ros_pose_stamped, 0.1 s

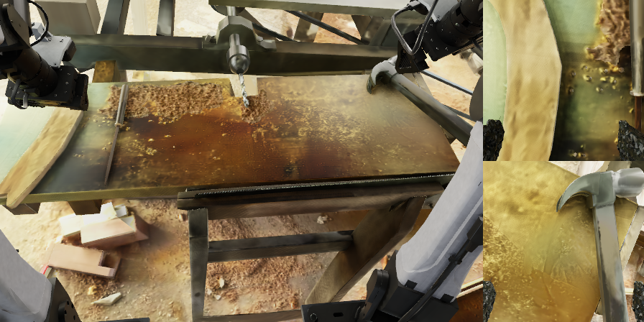R 428 -393 162, 38 3 -92, 35 -93 12, 94. L 422 290 88, 37 2 -93, -11 -99 -6, 79. Camera -68 3 569, 57 -7 -82, -8 -100 3
right_pose: {position: {x: 0.4284, y: -0.3928, z: 0.1621}, orientation: {x: 0.962, y: 0.189, z: 0.195, w: 0.025}}
right_gripper: {position: 0.0940}
left_pose: {position: {x: 0.4222, y: 0.2903, z: 0.0882}, orientation: {x: -0.981, y: 0.058, z: -0.187, w: 0.020}}
left_gripper: {position: 0.0793}

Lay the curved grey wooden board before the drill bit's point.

right_pose: {position: {x: 0.4579, y: -0.4152, z: 0.1434}, orientation: {x: 0.951, y: 0.230, z: 0.203, w: 0.028}}
left_pose: {position: {x: 0.4023, y: 0.3000, z: 0.0970}, orientation: {x: -0.979, y: 0.095, z: -0.178, w: 0.007}}
left_gripper: {position: 0.0840}
